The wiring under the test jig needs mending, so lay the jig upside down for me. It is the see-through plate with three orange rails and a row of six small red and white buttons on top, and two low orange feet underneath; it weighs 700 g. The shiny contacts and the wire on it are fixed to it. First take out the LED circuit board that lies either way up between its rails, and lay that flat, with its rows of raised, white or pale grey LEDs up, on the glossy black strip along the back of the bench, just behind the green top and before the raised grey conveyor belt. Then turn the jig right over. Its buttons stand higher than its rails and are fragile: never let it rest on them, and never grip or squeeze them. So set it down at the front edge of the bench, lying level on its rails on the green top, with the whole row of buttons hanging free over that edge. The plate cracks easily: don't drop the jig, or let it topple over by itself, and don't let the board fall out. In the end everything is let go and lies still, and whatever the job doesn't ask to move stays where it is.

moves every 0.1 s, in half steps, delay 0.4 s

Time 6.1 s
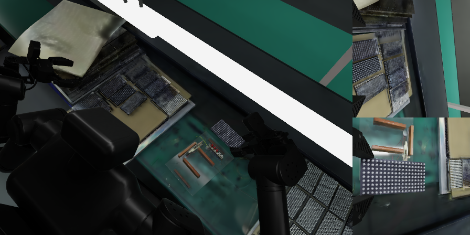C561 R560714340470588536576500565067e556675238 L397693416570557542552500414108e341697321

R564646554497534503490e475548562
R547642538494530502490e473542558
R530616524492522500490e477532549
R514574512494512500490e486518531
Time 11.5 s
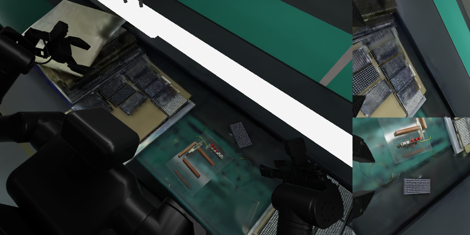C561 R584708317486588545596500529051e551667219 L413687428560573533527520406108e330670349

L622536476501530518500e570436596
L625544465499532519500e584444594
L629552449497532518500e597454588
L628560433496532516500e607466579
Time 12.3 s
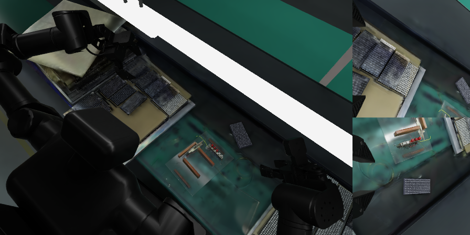C561 R584708317486588545596500529051e551667219 L461698421547587512479524405108e354643388

L592572368490528509500e628514524
L582568361490528509500e625520513
L570562358492526507500e618526503
L558556358491524505500e608530493
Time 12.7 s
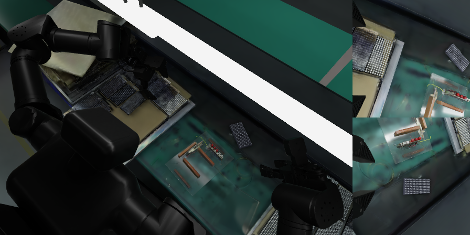C561 R584708317486588545596500529051e551667219 L486712400541591498456518412108e379641400

L546550361489522505500e598530485
L538542368488520503500e589530482
L529536379490518503500e577528479
L518530392492516502500e566526476
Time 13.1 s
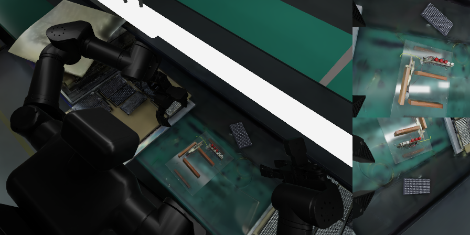C561 R584708317486588545596500529051e551667219 L502725371535593485439510422108e405645402

L514522406492512502500e554522478
L509516424494508502500e544518481
L507512446496506501500e531514485
L504506470e518508490
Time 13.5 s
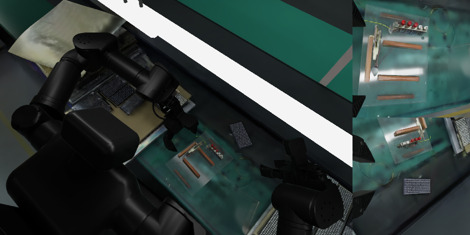C561 R584708317486588545596500529051e551667219 L510733345530592474428504431108e422650398

L503502489e507504496
hold
hold
hold
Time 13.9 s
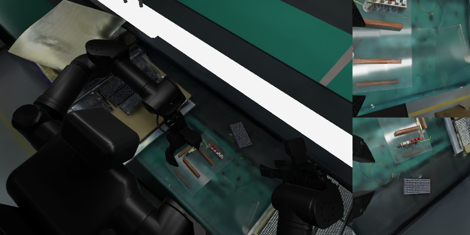C561 R584708317486588545596500529051e551667219 L511736331527591469424500435108e430653395

hold
L508528493e510516493
L521578479e527546479
L517594472e530554474
L501554481e514530485
L501512496
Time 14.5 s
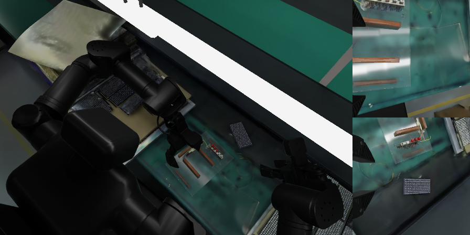C561 R584708317486588545596500529051e551667219 L511736330527591469424500435108e431654395

hold
hold
hold
hold
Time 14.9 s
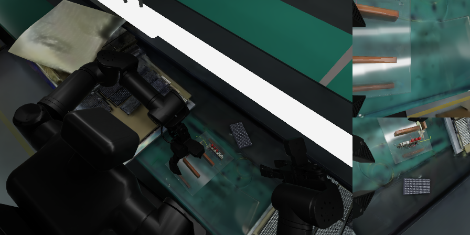C561 R584708317486588545596500529051e551667219 L514750326526591469424500435108e435662391

L502502499499502498500
hold
L497504503500502500460
L499502502501500502460
L499502502501500502460
L499502502500500500460
L499500502500500500460
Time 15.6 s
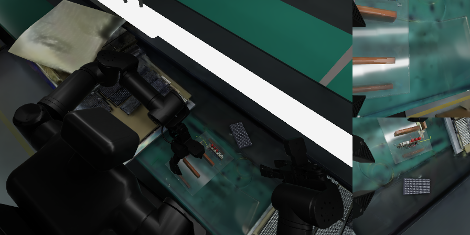C561 R584708317486588545596500529051e551667219 L515750326527591468423501436107e435662391

L499502502500500500460
L498500501500500500460
L498500501500500500464
L500500500500500500477
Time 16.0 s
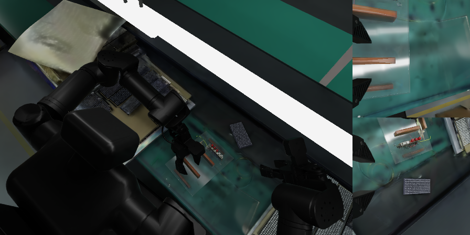C561 R584708317486588545596500529051e551667219 L515750326527591468423500436057e435661391

L500500500500500500488
L500500500500500500488
L500500500500500500488
L500476500
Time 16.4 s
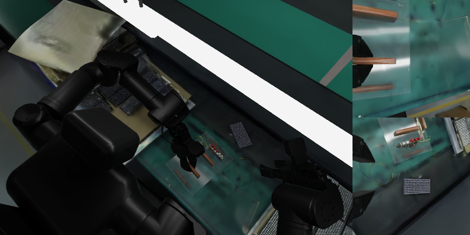C561 R584708317486588545596500529051e551667219 L515750326527591468423500436013e435661391

L500452500
L509436503503502495490
L516430506503506491490
L515438514508512485490
L515446523513516481490
L517450528516518476490
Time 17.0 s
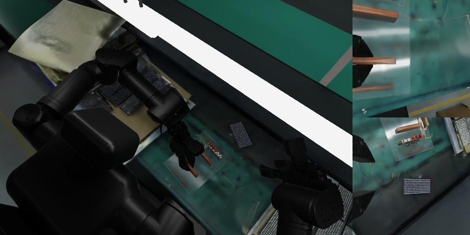C561 R584708317486588545596500529051e551667219 L513746326525592469423499436013e435659392

L515454531517522474490
L514456531519524473490
L514458531519524473490
L514458531520524475490
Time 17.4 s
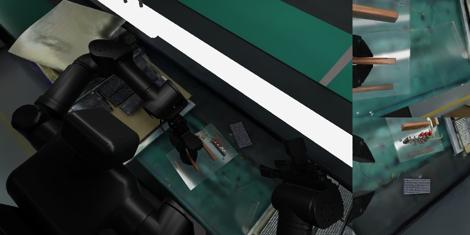C561 R584708317486588545596500529051e551667219 L515736329530591472419509442013e433652393

L512456534522522475490
L514456531521524473490
L514456531519524473490
L512458534520522475490
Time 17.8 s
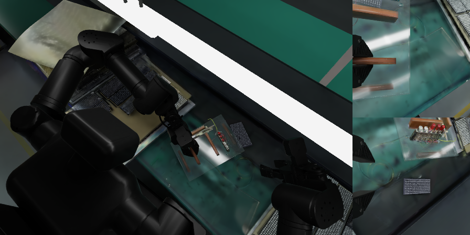C561 R584708317486588545596500529051e551667219 L517729336542588478414531459013e427644397

L513456536519522473490
L512456534519524473490
L513456536520522475490
L515456535520522475490
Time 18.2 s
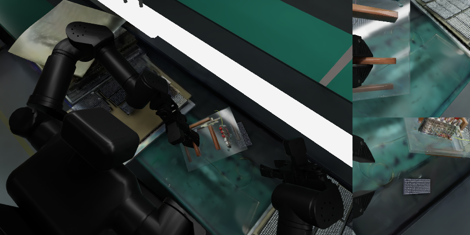C561 R584708317486588545596500529051e551667219 L519721344555582484417552483013e419637399

L515454535519522473490
L516454539519522473490
L516454541521522473490
L516454539521522471490
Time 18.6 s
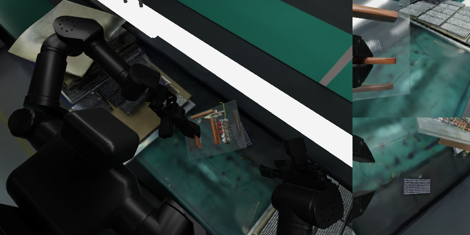C561 R584708317486588545596500529051e551667219 L521713351565574484426567505013e410632400

L516454539519520473490
L516454539519520473490
L518450540519522473490
L516452541519522473490
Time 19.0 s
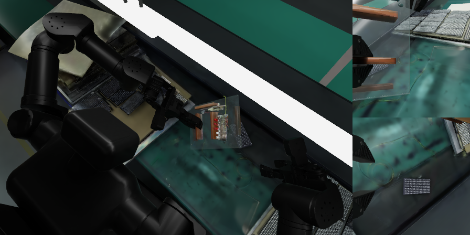C561 R584708317486588545596500529051e551667219 L522707357574565482439575526013e404630400

L517450543519520471490
L514452542517520474490
L514450540519520473490
L516448541519520473490
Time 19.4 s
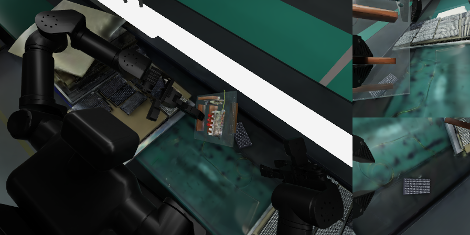C561 R584708317486588545596500529051e551667219 L524699364581553476463579548013e398628400

L516450539517520474490
L516450541519520473490
L516450539519522473490
L511464524509512483490
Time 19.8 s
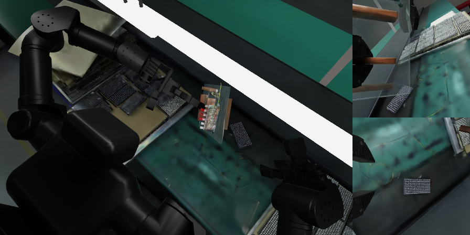C561 R584708317486588545596500529051e551667219 L526692371585542468486576564013e396628400

L509478510502500493490
L506484498
L506482500
L507482502
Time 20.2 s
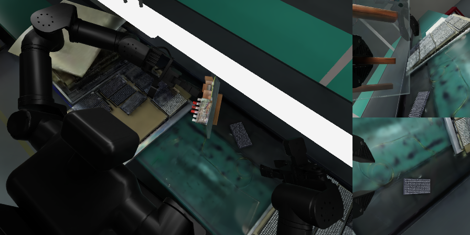C561 R584708317486588545596500529051e551667219 L528685378586533460509567574013e396627400

L507482502
L504484501
L502488501
L502494499
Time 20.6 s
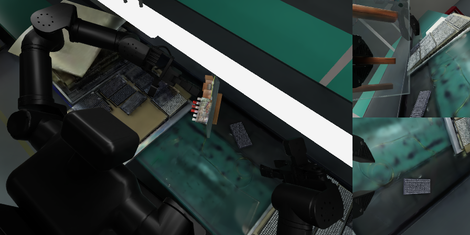C561 R584708317486588545596500529051e551667219 L528685379586533460509566574013e396627400

hold
hold
hold
R501502504e501500502
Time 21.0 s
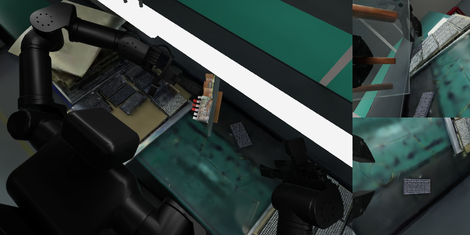C561 R584708317486588545596500529051e551667219 L528683379586531460510566574013e396627400

R503508510501498496500e501500502
R508514519501496489500e501502504
R507520529504492486500e502504506
R506524542506488484500e502504506
R503530551507486481500e503506510
R501530560510486478500e503506510
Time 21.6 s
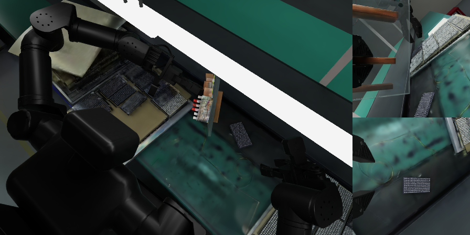C561 R585708318487588546595499530051e551667219 L528683379586531460510566574013e396627400

R494530571514484477500e503508510
R480530579518480478500e503508512
R467526587520478477500e503508512
R456522590525478480500e504508513
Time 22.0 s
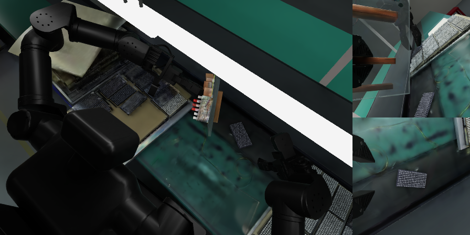C561 R587714328496587549591483538051e552668220 L528683379586531460510566574013e396627400

R440514593530478483500e503508512
R426510589533480486500e502508512
R409502586536478489500e502508514
R395492575538480495500e502508514
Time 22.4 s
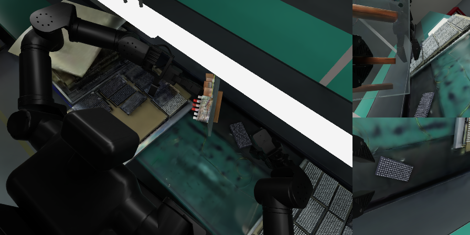C561 R582718346503578562580461545051e552670223 L528683379586531460510566574013e396627400

R389484562542482500500e502506512
R381474548543482506500e502506512
R381468529541486513500e501506510
R387460513541490519500e501506510
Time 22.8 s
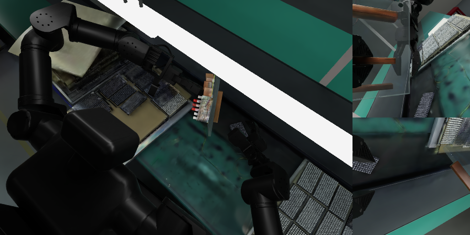C561 R569718363500561579569443544051e553671225 L528683379586531460510566574013e396627400

R395454498540492523500e503504510
R407454482540494528500e503504510
R424454470536498531500e502504508
R442458461529500535500e502504506
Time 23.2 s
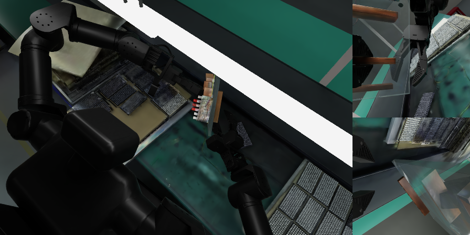C561 R543710374488527595568433528051e553673227 L529683379586531460510566574013e396627400

R446454453528500538500e501502504 L502502506
R457452448528500540500e502502506 L503504510
R469460446524502539500e502502506 L501504510
R487474448517504537500e501502504 L501504510
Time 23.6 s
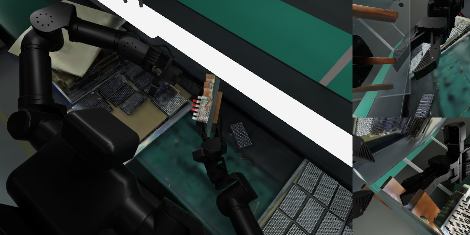C561 R528700370486496599582443510051e553674229 L528682378586531459511567573013e396627400

R500486450513506536500e501500502 L500504506
R512494455508510533500e501500502 L498504501
R516502462505508530500e501500502
R515502466506506525500e501500502
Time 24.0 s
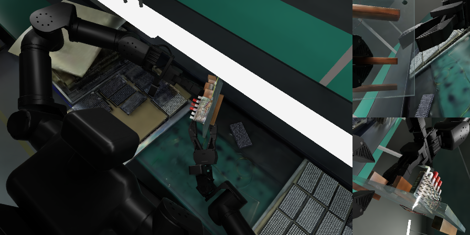C561 R522691359494474596595468498051e554674229 L529682378586531460511567574013e396627400

R517506474502508520500e501500502
R509506481500504515500e501500502
R505502488500502508500e500500500
R503502497e500500500
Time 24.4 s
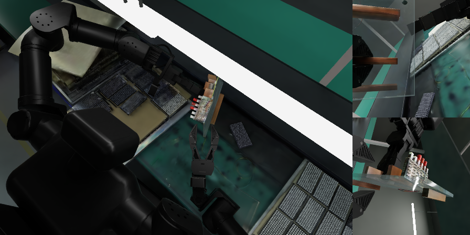C561 R525689350507468594599492490051e554674230 L529682379586531460510566574013e396627400

hold
hold
hold
hold
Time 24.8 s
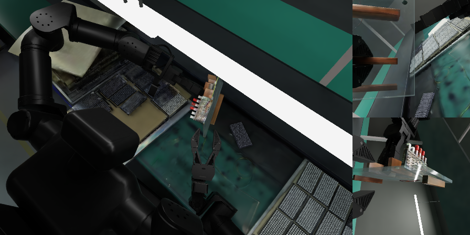C561 R527690346513468594599500487051e554674230 L529683379586531460510566574013e396627400

R499494523502506506500e499516517
R495480566501516518500e495542547
R486470573502516520500e494546556
R486472538503506512500e496524530
R497488509
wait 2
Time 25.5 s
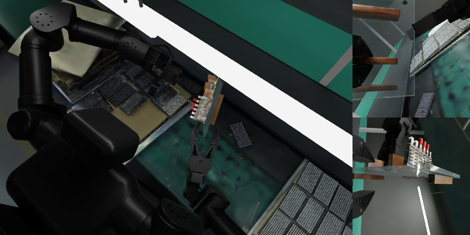C561 R528690352521471593598506480051e553678234 L529683379586531460510566574013e396627400

hold
R500500500502500499460
R500500500500500500460
R500500500500500500460
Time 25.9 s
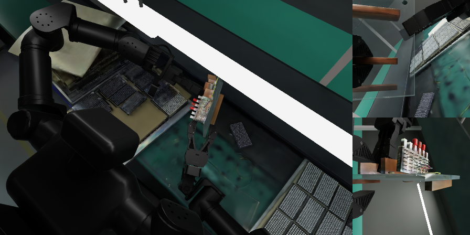C561 R526687357525471592597511477051e553681238 L529683379586531460510566574013e396627400

R500498500499500498476
R500500500499500498489
R500500500500500500492
R500500500500500500492
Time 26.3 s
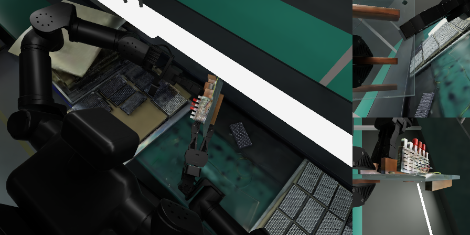C561 R526687357525470592597512477017e553681238 L529683379586531460510566574013e396627400

R500500500500500500492
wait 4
L500500500500502500528
L500500500500502500528
L500502500500500500523
R498492501 L498508499499500502509
R498490501 L498510499
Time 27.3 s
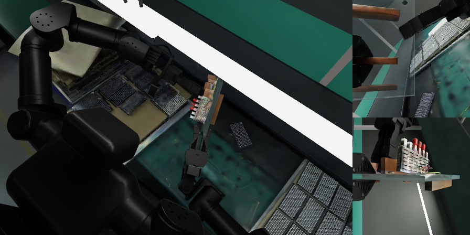C561 R526687357525471592597511477009e553681238 L529682379586531460510567574015e396627400

R498492501 L498508501
R498492501 L498504501
R500494500
R500496500 L476476526
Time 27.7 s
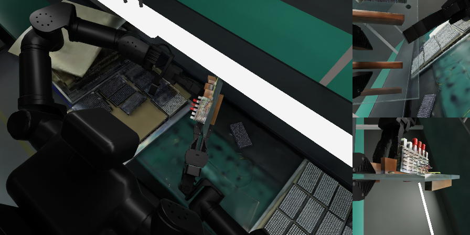C561 R526688357525472592597511477009e553681237 L529682379587530460511567574039e396627400

L454448549
L441428561501496498505
L434430551501498498505
L426434539502500499510
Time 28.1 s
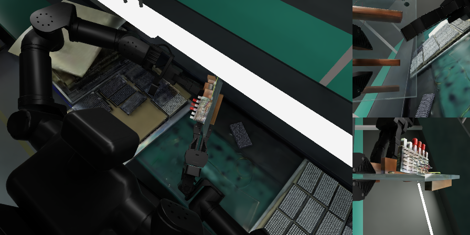C561 R526687357525471592597511477008e553681237 L528682379586531459511567573039e395626400

L420436534502498499508
L417434531501498498510
L418436526501500498507
L418436526501500498510
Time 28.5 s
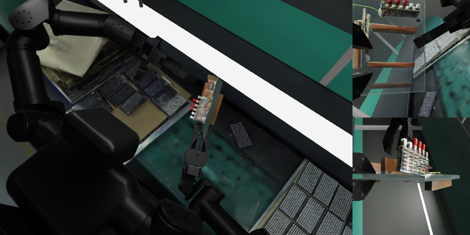C561 R526687357525471592597511477008e553681238 L515670389586531459511567573043e383623397

L417434529499498498508
L453458518499498498505
L490480509
hold
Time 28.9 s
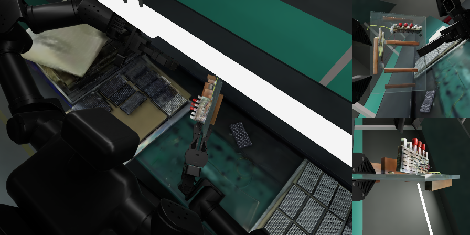C561 R526687357525471592597511477008e553681238 L497658394586531459511567574054e370623393

hold
hold
hold
R499506490499498490492
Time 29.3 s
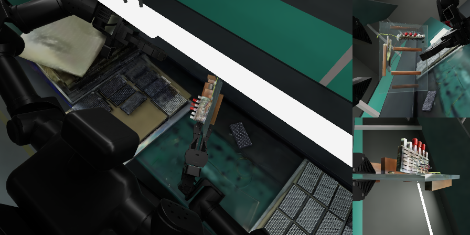C561 R526687357525471592597511477008e553681237 L489651397586531460510567573059e364624391

R498512480497496482492
R499520475494496479492
R498522480493498483492
R496522480493498483492
R497522476492496481492
R498524473492496479492
R499522477493498483492
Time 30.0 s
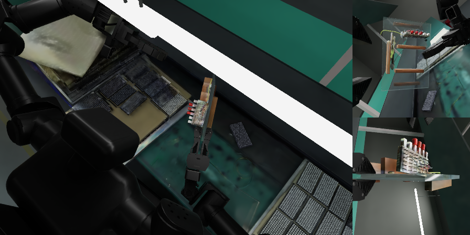C561 R526688354519469593598499479008e554678234 L489651397586531460510567573059e364624391

R498522478494498485492
R499524475494498481492
R500526473492498479492
R500522479494498485492
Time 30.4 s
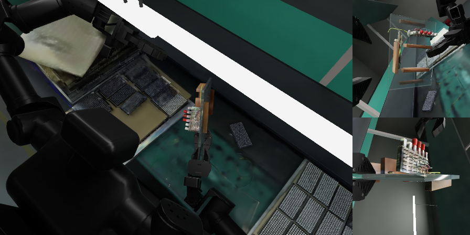C561 R525690349513470594597485482008e554673230 L489651397586531460511567573059e364624391

R500520479494498485492
R499522475492496481492
R500524473492498479492
R502520479494500485492
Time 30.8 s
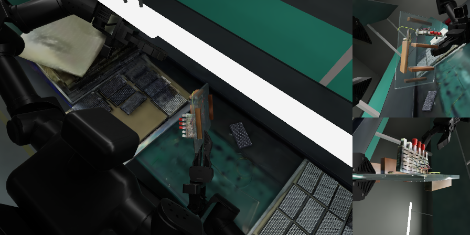C561 R524693345507471595595472485008e554670227 L489651397586531460511567573059e364624391

R501520477494498487492
R498520473495498483492
R502524472492498481492
R504520478494500485492
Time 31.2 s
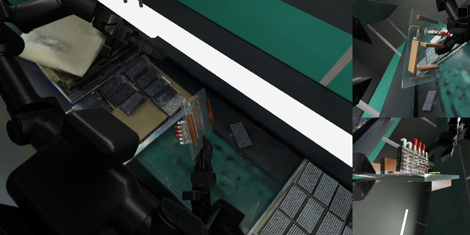C561 R523696340499474596590458489009e555665223 L489651397586531460511567573059e364624391

R504520478494500485492
R501520475493498483492
R502522472492498481492
R502516479495500485492
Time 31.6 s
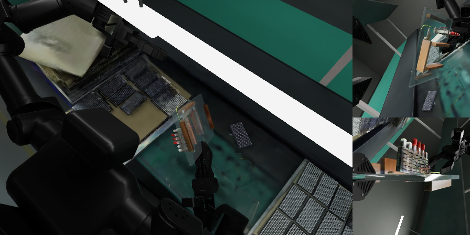C561 R522699336493477597584446493009e554662221 L489651397586531460511567573059e364624391

R502516479495500485492
R501518475495500483492
R502520472493500483492
R501516477494500487492
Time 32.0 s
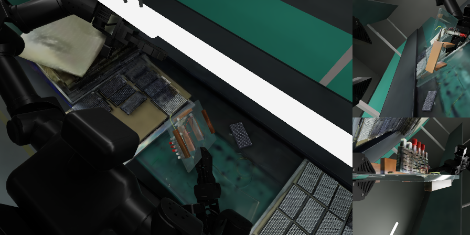C561 R522702331488481597575434497009e554657218 L489651397586531460511567573059e364624391

R501516477494500487492
R501518475495498483492
R500518473494498481492
R502514479494500487492
